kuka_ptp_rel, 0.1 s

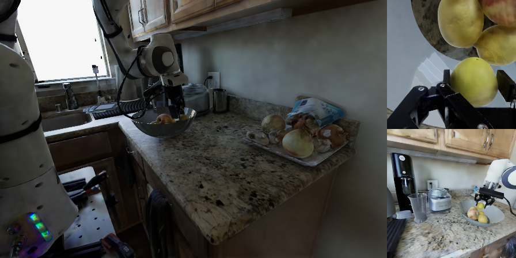R joints 19 11 4 -137 -12 158 80, 504 210 79, 18 1 -98, 72 68 14, 61. Camera 114 -480 342, 51 78 -36, 82 -56 -4

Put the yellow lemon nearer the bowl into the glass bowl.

PTP_REL {A1 -0.08, A2 0.04, A3 0.06, A4 0.08, A5 -0.15, A6 -0.08, A7 -0.13}
GRIP(74.0)
